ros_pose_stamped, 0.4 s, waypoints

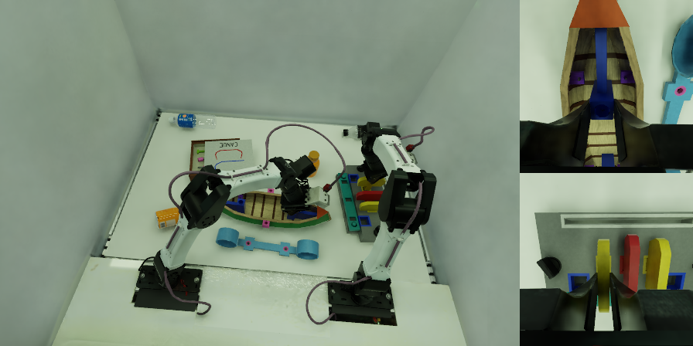R 384 -376 109, 5 -56 -83, -100 -8 0, 14. L 259 -84 63, -6 -42 -90, -100 9 2, 28. Camera -195 21 944, 56 2 -83, 7 -100 2
right_pose: {position: {x: 0.3839, y: -0.3759, z: 0.1093}, orientation: {x: 0.704, y: -0.647, z: 0.215, w: 0.196}}
right_gripper: {position: 0.0139}
left_pose: {position: {x: 0.2588, y: -0.0841, z: 0.0635}, orientation: {x: 0.659, y: -0.720, z: 0.140, w: 0.167}}
left_gripper: {position: 0.0279}

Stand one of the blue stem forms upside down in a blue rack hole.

right_pose: {position: {x: 0.3854, y: -0.3755, z: 0.1083}, orientation: {x: 0.701, y: -0.649, z: 0.216, w: 0.202}}
right_gripper: {position: 0.0000}
left_pose: {position: {x: 0.2588, y: -0.0425, z: 0.1115}, orientation: {x: 0.658, y: -0.719, z: 0.147, w: 0.167}}
left_gripper: {position: 0.0000}
